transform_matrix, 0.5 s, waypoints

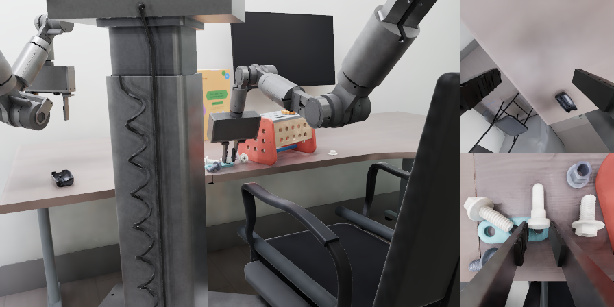R 478 -46 25, 29 19 -94, 55 -84 0, 26. L 411 549 170, -2 2 -100, 4 -100 -2, 96. Camera -810 -273 369, 96 16 -24, 17 -99 -1
right matrix: 0.784 0.549 0.288 0.478 0.514 -0.836 0.194 -0.046 0.347 -0.004 -0.938 0.025; gripper: 0.026
left matrix: 0.999 0.040 -0.020 0.411 0.041 -0.999 0.022 0.549 -0.019 -0.023 -1.000 0.170; gripper: 0.096

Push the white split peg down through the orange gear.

right matrix: 0.821 0.484 0.303 0.478 0.440 -0.875 0.202 -0.048 0.363 -0.032 -0.931 0.062; gripper: 0.000
